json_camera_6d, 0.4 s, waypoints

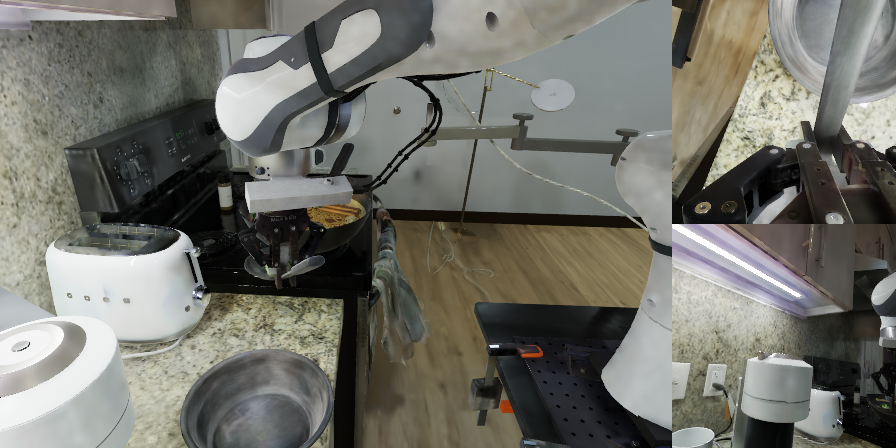R -80 86 653, 0 94 34, -95 11 -30, 19. Camera 491, 0 -91 -41
{"arm": {"position": [-0.080, 0.086, 0.653], "rotation": [0.315, 0.323, -0.892, -0.949, 0.108, -0.296], "gripper": 0.019}}

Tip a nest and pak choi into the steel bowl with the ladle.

{"arm": {"position": [-0.082, 0.029, 0.707], "rotation": [0.245, 0.308, -0.919, -0.969, 0.090, -0.228], "gripper": 0.000}}
